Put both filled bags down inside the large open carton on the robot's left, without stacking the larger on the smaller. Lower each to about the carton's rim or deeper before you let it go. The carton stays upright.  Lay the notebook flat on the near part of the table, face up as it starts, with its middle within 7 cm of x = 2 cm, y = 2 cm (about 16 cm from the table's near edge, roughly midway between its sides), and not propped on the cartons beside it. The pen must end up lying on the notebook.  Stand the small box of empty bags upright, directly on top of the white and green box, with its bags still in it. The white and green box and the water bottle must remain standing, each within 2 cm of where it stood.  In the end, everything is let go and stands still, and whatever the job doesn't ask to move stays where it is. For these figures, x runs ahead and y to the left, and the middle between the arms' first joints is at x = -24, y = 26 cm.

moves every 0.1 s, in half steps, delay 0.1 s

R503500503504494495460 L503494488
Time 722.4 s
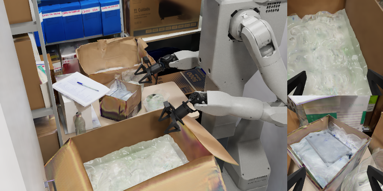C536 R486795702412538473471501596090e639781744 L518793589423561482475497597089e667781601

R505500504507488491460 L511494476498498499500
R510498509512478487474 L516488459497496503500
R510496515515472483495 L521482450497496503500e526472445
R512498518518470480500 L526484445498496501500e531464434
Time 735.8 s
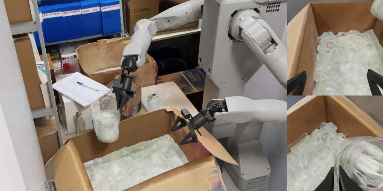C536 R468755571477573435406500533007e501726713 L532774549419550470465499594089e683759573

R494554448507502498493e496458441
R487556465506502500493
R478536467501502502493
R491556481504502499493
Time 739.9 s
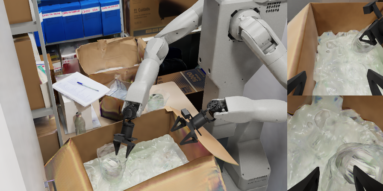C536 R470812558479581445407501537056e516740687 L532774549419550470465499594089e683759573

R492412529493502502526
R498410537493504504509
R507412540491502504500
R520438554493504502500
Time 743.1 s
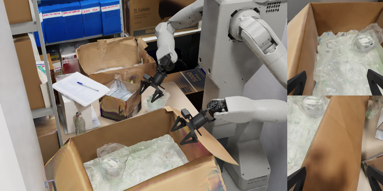C536 R499787642446570453433498574089e536758774 L532774549419550470465499594089e683759573

R557554628505524495500e710578572
R560560642505526495500e706558581
R551552627505524495500e682546570
R555556634505524495500e677530579
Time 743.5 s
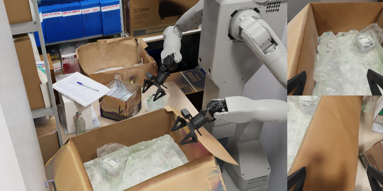C536 R503790648444570455437500578089e550766779 L532774549419550470465499594089e683759573

R560560640505526495500e674514585
R553554621505522495500e653510570
R555554622505522495500e648500573
R559554621503522497500e645490574
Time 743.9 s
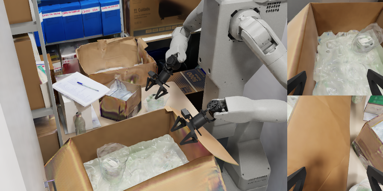C536 R507794659441570460444500583089e565769785 L532774549419550470465499594089e683759573

R561554621503522497500e643480576
R563556624503524497500e641472575
R560554619504522495500e636468570
R559550608502520494500e629468559
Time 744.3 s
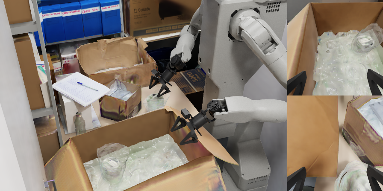C536 R511799671438570466452500588089e579768792 L532774549419550470465499594089e683759573

R554544596501518496500e621470549
R544536573501512496500e605480532
R539530559503510497500e596486521
R534526547501508496500e587490510
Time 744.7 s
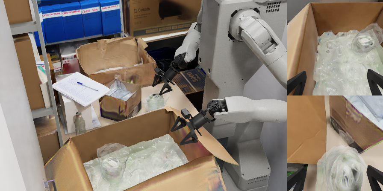C536 R515803683435571471459499591089e594766797 L532774549419550470465499594089e683759573

R531520532501506496500e572494502
R529516516500504494500
R522512510
R509504513e549504489
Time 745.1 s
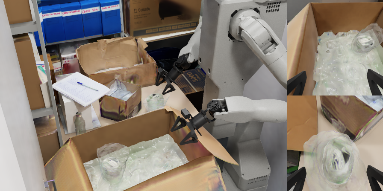C536 R521807689436572475463500593089e606764799 L532774549419550470465499594089e683759573

R508504517500502500500e564506481
R519512514501506496500
R534520497498500491500
R510506501
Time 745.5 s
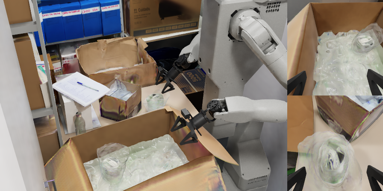C536 R521808692435572476465500594089e613765797 L532774549419550470465499594089e683759573

Re509502496
Re509502496
R503502503
R506504500
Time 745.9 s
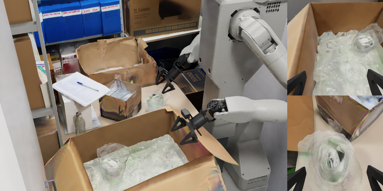C536 R520807692434571476465500594089e615765796 L532774549419550470465499594089e683759573

R504502501
hold
hold
hold
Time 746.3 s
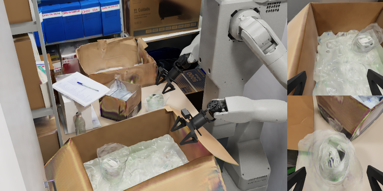C536 R521808692435572476465500594089e615765796 L532774549419550470465499594089e683759573

R497512497
R495522495
R488538490e522522465
R480552490e527528456
R487536494
R492534491
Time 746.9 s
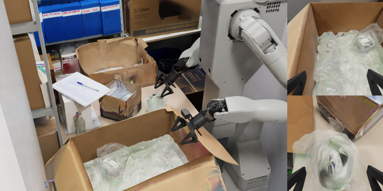C536 R518814690434571475464500593089e618768791 L532774549419550470465499594089e683759573

R487534496
R481530493e508516473
R485520500e515514475
R493516496
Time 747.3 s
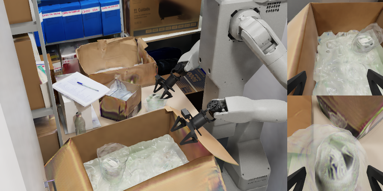C536 R516820689435571475464499593089e618770788 L532774549419550470465499594089e683759573

R495518495
R493518496
R494518498
R491514495
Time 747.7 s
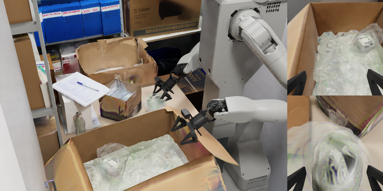C536 R516823689436572475464500593089e619772786 L532774549419550470465499594089e683759573

R488514497e507510483
R491514495e509510482
R497508497
R498504499
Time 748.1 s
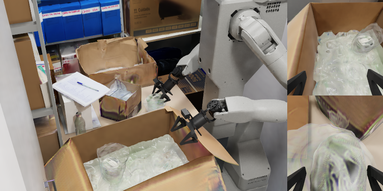C536 R514825688435572475464500593089e619773784 L532774549419550470465499594089e683759573

hold
hold
R500502500500500500460
R500502500500500500460
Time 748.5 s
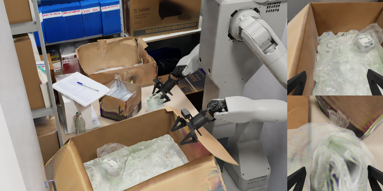C536 R514825688435572475464500593082e619773783 L532774549419550470465499594089e683759573

R500502500500500500465
R500502500500500500475
R500500500500500500475
R500500500500500500475
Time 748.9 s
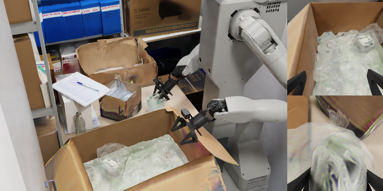C536 R514826688435572475464500593065e619773783 L532774549419550470465499594089e683759573

R500480500
R500458500
R499426502
R495394496
R489386480497494503490
